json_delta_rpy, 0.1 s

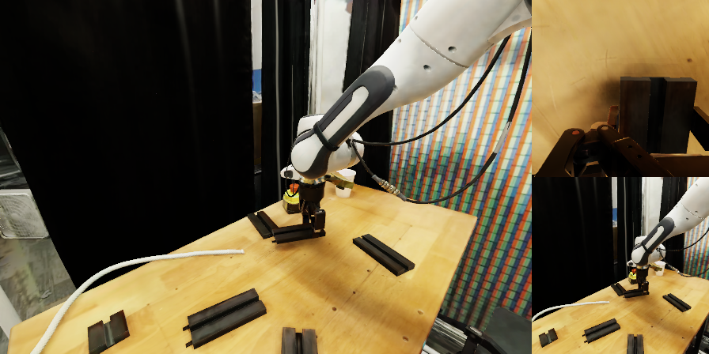R 613 -12 35, -1 1 -100, -93 37 1, 64. Camera 180 429 440, 78 -51 -35, -56 -83 -4

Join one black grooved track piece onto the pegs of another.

{"arm": {"position": {"x": -2.8, "y": -10.0, "z": -0.3}, "rotation": {"roll": -0.1, "pitch": -0.1, "yaw": -3.8}, "grip": 0.29}}
